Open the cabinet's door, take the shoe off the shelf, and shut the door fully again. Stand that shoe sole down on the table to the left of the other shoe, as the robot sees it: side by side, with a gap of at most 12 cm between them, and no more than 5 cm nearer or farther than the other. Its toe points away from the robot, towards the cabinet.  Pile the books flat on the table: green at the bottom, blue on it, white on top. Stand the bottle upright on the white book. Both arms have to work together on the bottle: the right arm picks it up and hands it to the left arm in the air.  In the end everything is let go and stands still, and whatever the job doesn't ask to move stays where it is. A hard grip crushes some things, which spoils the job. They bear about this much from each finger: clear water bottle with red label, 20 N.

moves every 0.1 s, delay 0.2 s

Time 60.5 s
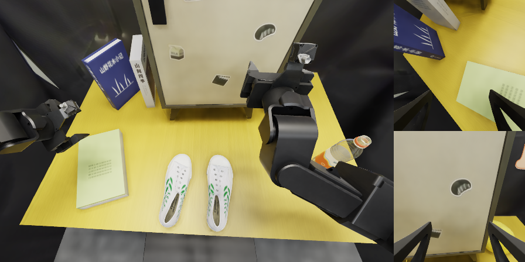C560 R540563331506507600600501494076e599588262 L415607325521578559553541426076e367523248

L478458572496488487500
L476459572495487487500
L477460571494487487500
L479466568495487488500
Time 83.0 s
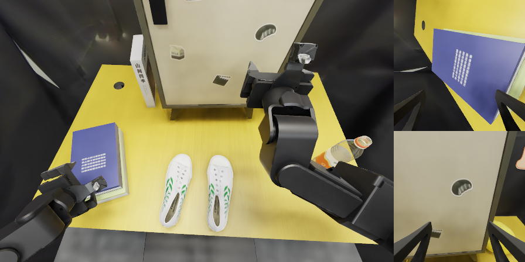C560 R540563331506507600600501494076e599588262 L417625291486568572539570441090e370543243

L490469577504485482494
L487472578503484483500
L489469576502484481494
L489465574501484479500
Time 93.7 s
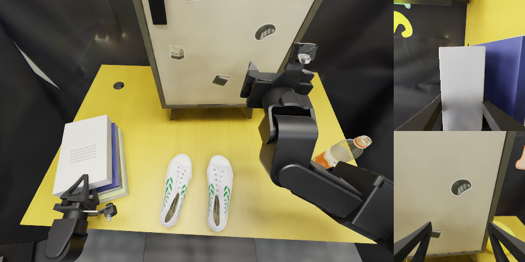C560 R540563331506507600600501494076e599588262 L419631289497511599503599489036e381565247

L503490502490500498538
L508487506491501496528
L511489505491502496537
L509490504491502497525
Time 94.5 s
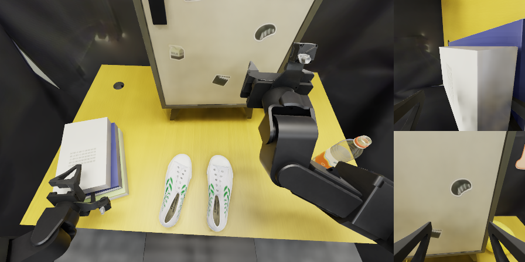C560 R540563331506507600600501494076e599588262 L417631290495541591501591459095e375553250

L510495487490501497500
L511493481496502497500
L510492474496502498500
L509487473496501498500
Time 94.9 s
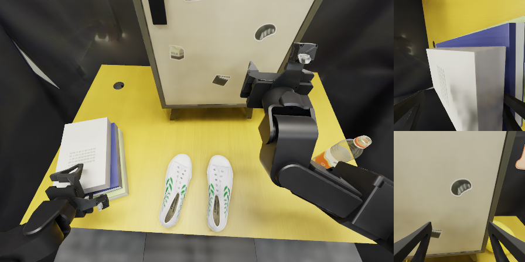C560 R540563331506507600600501494076e599588262 L417631288496556583502583444096e373546251

R509508495 L509471473496501496500
R519516489500502500500 L513458476497502495500
R533532479498505499500 L530463491494504484492
R537541474497504499500 L550477506491507473492
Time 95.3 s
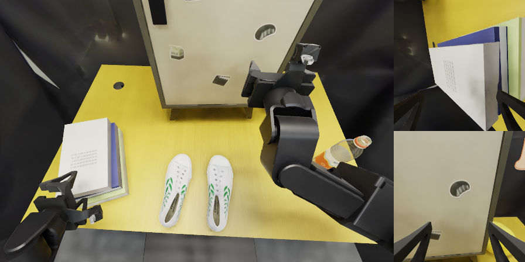C560 R542564331507505600600502493076e601588260 L418623280497558582502582442096e370541248

R541545470497504498500 L558483520494509471488
R545543469498505498500 L557485524495508471493
R545543469497506499500e524492438 L556487526495509471493
R548541470498507499500e518492434 L558487527495509470500
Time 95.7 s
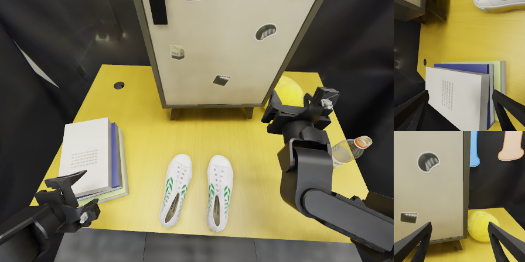C560 R558580321514506599599502486076e612586244 L433617280524566572521568430082e368534247

R551542471498508500500 L555485528496508471500
R552543472498508497500 L554488526496509472500
R553543472498508497500 L550491527496509473500
R553547471497508498500 L547494529495508474500
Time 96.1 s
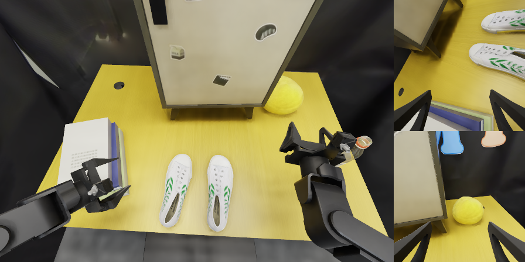C560 R574596309521507598598504479076e619582220 L454614288558555560539546420077e371537253

R555546471497508497500 L547494530495508475500
R555546471497508496500 L547494529496508475500
R552544472498508496500 L543494528496507477500
R548543473497507497500 L540497526496506479500
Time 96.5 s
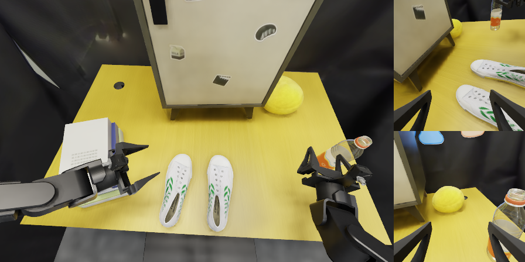C560 R592613298529507595596504471076e621577203 L474611296582532546542519411077e377545263

R538535478497506498500 L530497522498505484500
R528528482497505499500 L523499518498504489500
R514516489498504500500 L512498512499502494500
R506509493499503500500 L504499509
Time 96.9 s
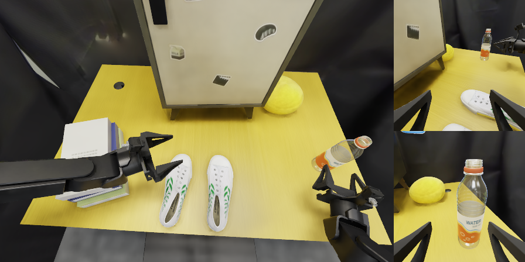C560 R608626290535507593594501465076e621573197 L488610303592510537537500407077e386554272

R499504495 L503497504
R499504496 L504496503
R499504496 L504496503
R499504496 L504496503
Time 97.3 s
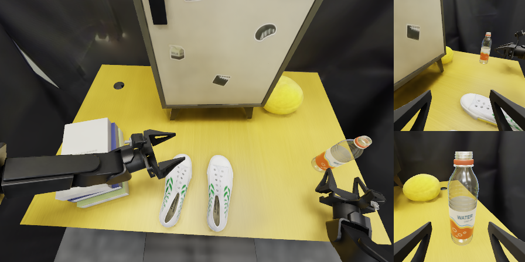C560 R611628289537507593593500463076e621573196 L489610304593508537537498407077e388556273

R499504496 L504497502
R500502498 L502498501
hold
hold
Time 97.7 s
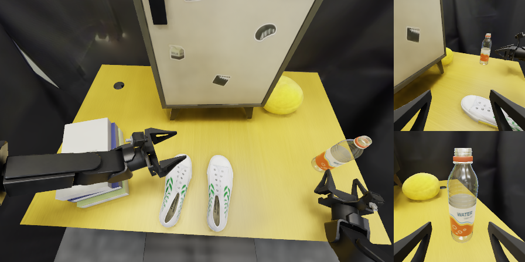C560 R610629288538508592593500462076e620574196 L490610305593507537537499407077e388556274

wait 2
R506500511
R511501522
R517499535500500499500
R520497541
R519496537
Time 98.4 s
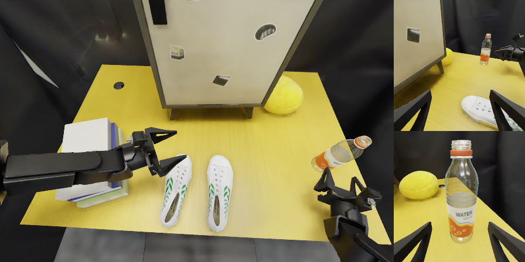C560 R612631292538510592592501461076e620575198 L490609306593507537537499407077e388555274

R519496532
R517497527
R515497525
R510497516500499498495
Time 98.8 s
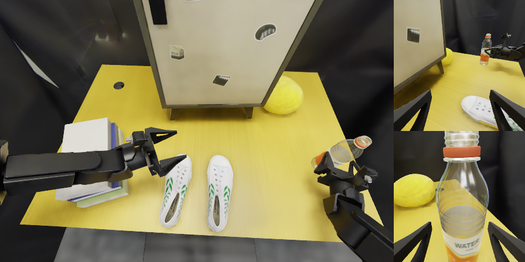C560 R618632305539509592592502461076e621578206 L490609306593507537537499407077e388555274

R507495508500499498495
R504496503500499498494
R504495503500499498494
R503496502500498498494
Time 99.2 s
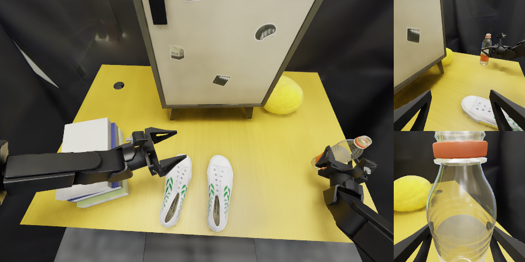C560 R620632309540509591592502460070e621579210 L490609306593507537537499407077e388555274

R503495503500498498494
R503496502500499498494
R502496502500500499494
R500498502500500500495
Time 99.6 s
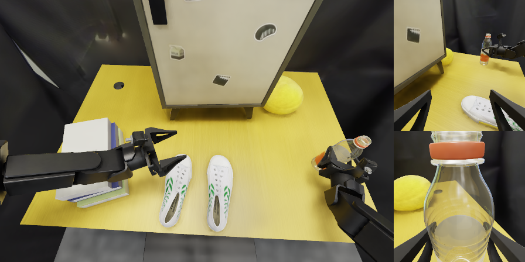C560 R621632309539509592592501461061e621578210 L490609306593507537537499407077e388555274

R499497502
R500497501
R500498501
R500498500500500500507
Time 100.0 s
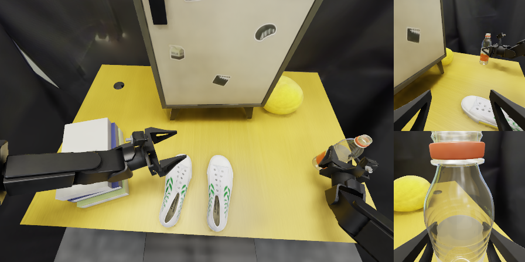C560 R621631310539509592592501461059e622578211 L490609306593507537537499407077e388555274

R499497500
R498490498
R498483497
R497479495
R498481493
R499487496
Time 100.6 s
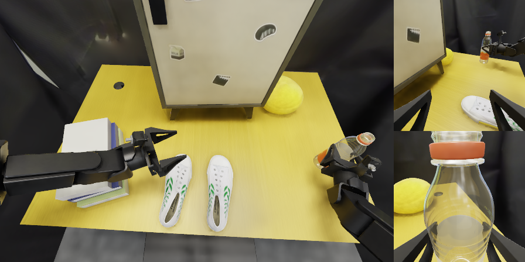C560 R620628310538509592592500461059e623576210 L490609306593507537537499407077e388555274

R500494498
R502498498
R502499497
R502499497
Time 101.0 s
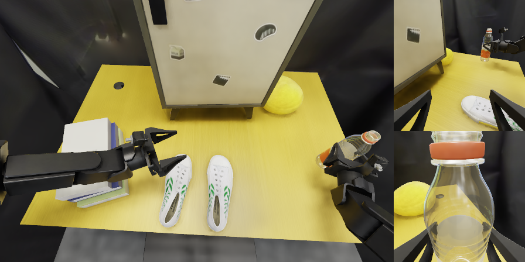C560 R620624309538509592592501462059e625574209 L490609306593507537537499407077e388555274

R502499497
R501499498
hold
hold
hold
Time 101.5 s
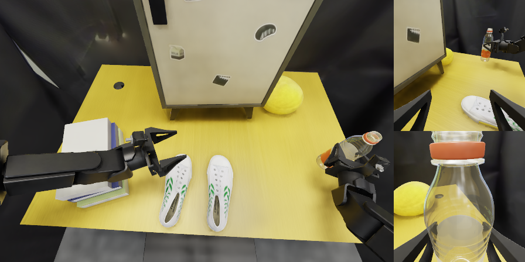C560 R620624308538509592592501461059e625574208 L490609306593507537537499407077e388555274

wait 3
R495496488
R490491477
R475486468500494501500
R464480468500489500500
R450478487501479499500
R437481505501472500500
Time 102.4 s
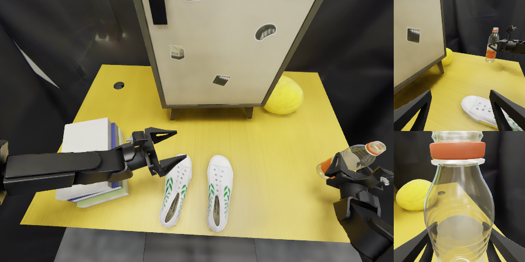C560 R615621298536510593593501464059e626571202 L490609306593507537537499407077e388555274

R435483513501469500500
R435482515501469501500
R438483514501469500500
R437482513502469500500
